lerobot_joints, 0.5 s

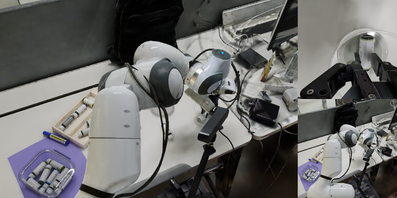R joints -28 58 -32 -88 40 133 1, 400 -568 43, 1 1 -100, 98 19 1, 21. Camera -171 6 1002, 59 -30 -75, -44 -90 0
{"j1.pos": -27.7, "j2.pos": 57.9, "j3.pos": -32.4, "j4.pos": -88.1, "j5.pos": 40.0, "j6.pos": 133.0, "j7.pos": 1.3, "grip.pos": 25}

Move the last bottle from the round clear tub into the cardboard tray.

{"j1.pos": -29.5, "j2.pos": 58.6, "j3.pos": -30.4, "j4.pos": -87.5, "j5.pos": 41.3, "j6.pos": 134.3, "j7.pos": -0.5, "grip.pos": 25}
